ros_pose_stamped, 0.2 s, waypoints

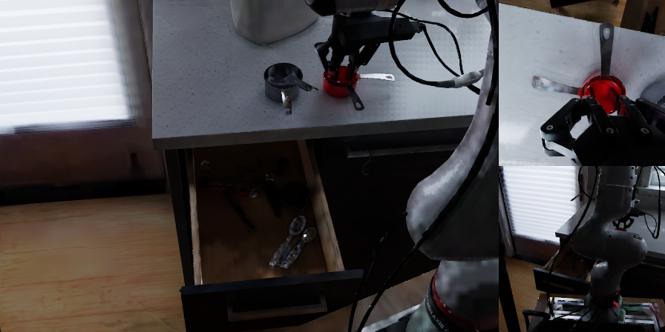R 558 -110 34, -1 4 -100, 14 99 3, 31. Camera -284 467 829, 63 -27 -73, -40 -92 0
pose: {position: {x: 0.5580, y: -0.1105, z: 0.0342}, orientation: {x: -0.069, y: -0.997, z: -0.017, w: 0.009}}
gripper: {position: 0.0308}

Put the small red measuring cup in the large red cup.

pose: {position: {x: 0.5564, y: -0.1109, z: 0.0323}, orientation: {x: -0.069, y: -0.998, z: -0.013, w: -0.003}}
gripper: {position: 0.0446}
